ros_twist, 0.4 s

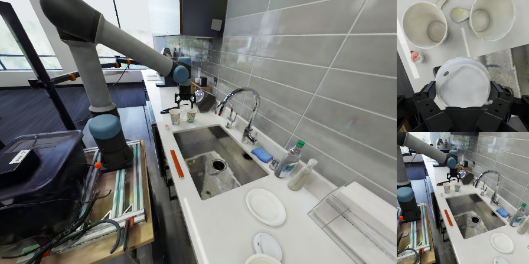R 427 216 187, 1 0 -100, 98 -21 1, 78. Camera 201 -607 565, 31 77 -56, 94 -34 5

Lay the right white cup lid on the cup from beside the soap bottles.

twist: {linear: {x: -0.077, y: 0.099, z: -0.043}, angular: {x: 0.00, y: 0.01, z: -0.06}}
gripper: {position: 0.068}
